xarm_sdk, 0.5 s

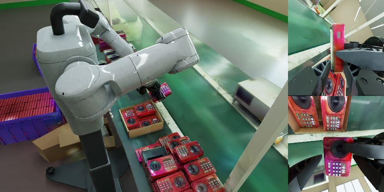R 388 101 173, 50 23 -84, -5 97 24, 89. L 359 129 151, 7 -96 -29, -49 -28 82, 33. Camera -1 -632 878, 28 69 -67, 93 -37 0
right.set_servo_cartesian([388.3, 101.4, 173.3, 164.2, 29.8, 175.1])
right.set_gripper_position(847)
left.set_servo_cartesian([359.3, 129.4, 151.1, 109.4, -29.3, -5.8])
left.set_gripper_position(314)

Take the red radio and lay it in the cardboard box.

right.set_servo_cartesian([387.6, 102.2, 171.4, 163.7, 29.4, 174.6])
right.set_gripper_position(292)
left.set_servo_cartesian([359.6, 129.4, 151.1, 109.3, -29.3, -5.8])
left.set_gripper_position(0)
